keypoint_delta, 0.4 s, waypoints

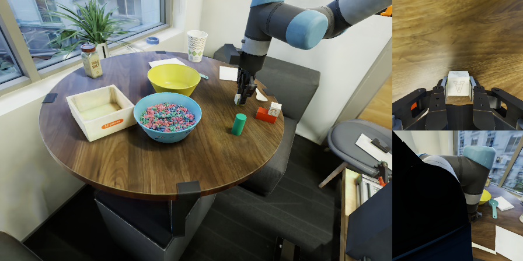R 188 365 601, 1 100 0, -9 0 100, 29. Camera 392, 6 66 75, 100 -10 0

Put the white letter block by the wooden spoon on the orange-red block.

R510475486495501530504500473
